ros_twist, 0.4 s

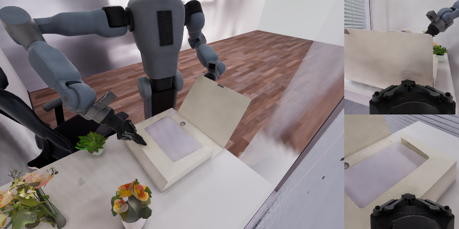R 440 -246 68, 37 59 -72, 85 -53 1, 0. L 281 82 100, 53 -82 -20, -84 -55 1, 0. Camera 903 -339 592, -71 33 -63, 42 91 0

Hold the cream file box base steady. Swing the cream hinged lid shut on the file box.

right_twist: {linear: {x: 0.000, y: 0.000, z: 0.000}, angular: {x: 0.00, y: 0.00, z: 0.00}}
right_gripper: {position: 0.000}
left_twist: {linear: {x: 0.033, y: -0.155, z: 0.000}, angular: {x: 0.14, y: 0.08, z: 0.00}}
left_gripper: {position: 0.000}
